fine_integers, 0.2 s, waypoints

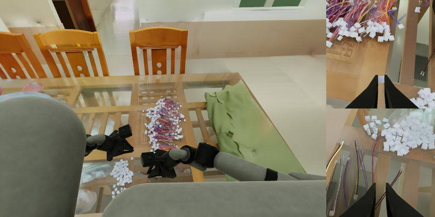R 303 105 40, -19 68 -71, 96 27 1, 12. L 398 188 58, 16 -68 -72, -97 -23 0, 8. Base. Camera 63 58 654, 69 -1 -73, -2 -100 0
30281,10470,4006,-14806,-19550,-6164,1249,39819,18770,5825,19935,-15755,8095,779,0,0,0

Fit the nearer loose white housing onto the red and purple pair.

29792,10965,3392,-14698,-19623,-6086,1422,40040,18861,5875,19697,-15930,7937,70,-14,21,3
